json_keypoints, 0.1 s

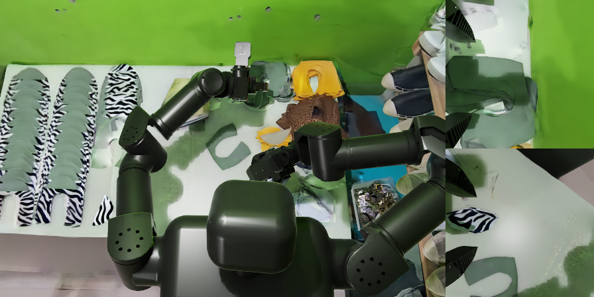R 260 -67 89, -9 31 -95, 87 48 8, 72. L 590 -30 50, 40 -17 -90, -11 -98 14, 94. Camera -24 45 1207, 32 1 -95, 1 -100 0
{"right": {"points": [270.1, -104.4, 203.0, 219.5, -89.2, 85.8, 300.0, -44.5, 93.2]}, "left": {"points": [541.5, -9.4, 157.9, 583.8, -86.6, 58.3, 596.1, 26.0, 42.0]}}

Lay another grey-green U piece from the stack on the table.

{"right": {"points": [270.1, -104.6, 203.0, 219.2, -89.6, 85.7, 300.4, -44.3, 93.4]}, "left": {"points": [544.9, -6.9, 159.2, 588.3, -79.2, 56.4, 599.6, 34.1, 45.2]}}
